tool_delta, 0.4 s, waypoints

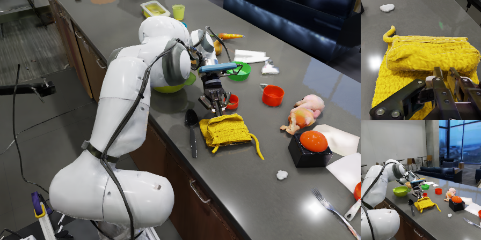R 149 718 771, 20 53 -83, -97 -2 -24, 16. Camera 786, 0 69 72, 100 0 0

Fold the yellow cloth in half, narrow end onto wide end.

R495493486502502501529
